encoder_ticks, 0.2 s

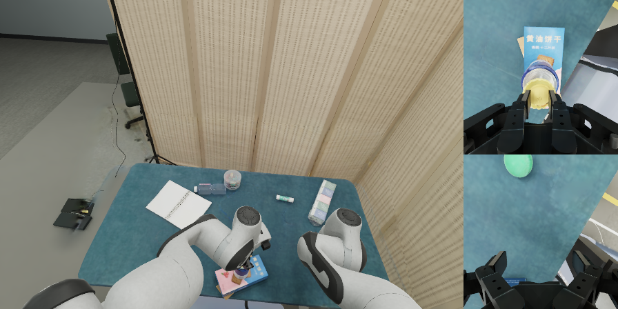R joints -5 -36 -13 -168 -11 133 12, 298 -336 195, 0 0 -100, -91 -42 0, 85. L joints -17 -21 -30 -153 -15 134 -17, 271 -39 207, 0 0 -100, -90 -44 0, 23. Camera -74 9 1126, 70 2 -71, 6 -100 3
1996,1640,1896,132,1926,3561,2181,85,1854,1806,1702,304,1880,3571,1854,23

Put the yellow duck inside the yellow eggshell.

1996,1640,1896,132,1926,3561,2181,85,1859,1814,1701,314,1887,3567,1852,0
